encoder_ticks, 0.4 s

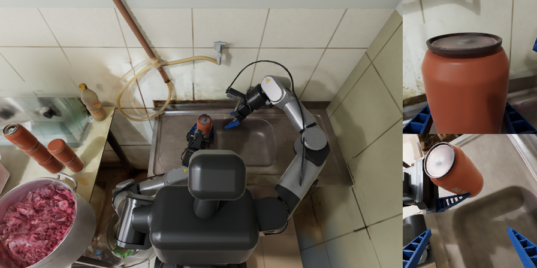R joints -103 -65 76 -65 47 -82 50, 465 -122 388, 0 57 -82, 92 -33 -22, 100. L joints -34 30 -58 -119 -52 60 12, 478 -6 318, 95 -28 10, -28 -96 -4, 72. Camera -190 9 1264, 55 0 -84, 0 -100 0
873,1311,2915,1308,2582,1114,2622,100,1663,2394,1385,693,1456,2727,2189,72

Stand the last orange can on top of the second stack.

873,1311,2915,1308,2582,1114,2622,101,1660,2396,1404,694,1460,2739,2203,50
